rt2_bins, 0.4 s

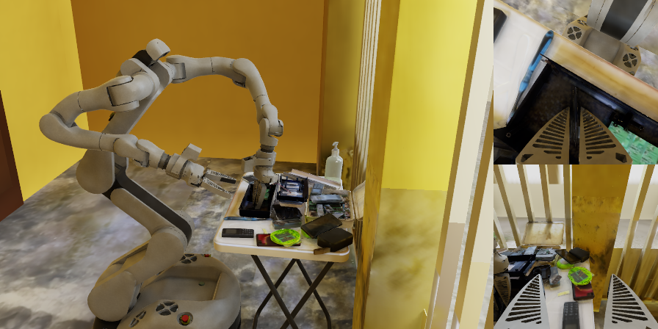R 338 -256 196, 93 1 -38, 1 -100 -1, 119. L 411 -7 19, -15 -8 -99, -45 89 0, 15. Camera 544 -1769 843, -9 93 -34, 100 10 0

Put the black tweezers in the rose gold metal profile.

0 128 128 128 128 128 128 3 128 128 128 128 128 128 255
